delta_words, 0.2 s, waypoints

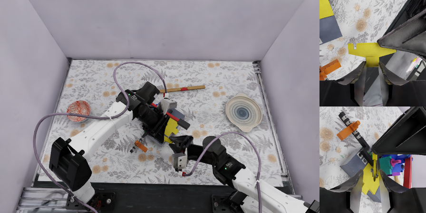R 42 747 221, -91 30 30, 0 -71 71, 26. L 0 735 235, 58 79 -20, 56 -56 -61, 21. Camera 909, 0 89 46, 100 0 0

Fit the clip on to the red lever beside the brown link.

R left 8 up 6 away 2 tipaway 2 tipleft 1 close 1 L left 2 down 1 away 1 tipaway 0 close 21
